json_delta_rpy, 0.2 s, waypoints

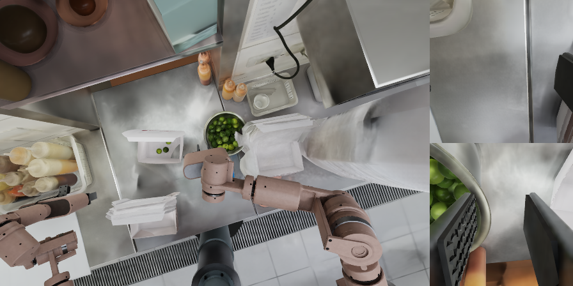R 519 -53 153, 39 5 -92, 0 100 5, 29. L 422 419 179, -1 1 -100, -1 -100 -1, 82. Camera 493 -89 997, 4 -1 -100, -19 -98 0

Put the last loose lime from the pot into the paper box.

{"right": {"position": {"x": -5.8, "y": -51.0, "z": 22.8}, "rotation": {"roll": -6.8, "pitch": -0.3, "yaw": -1.0}, "grip": 0.34}, "left": {"rotation": {"roll": 0.0, "pitch": 0.1, "yaw": 0.0}}}
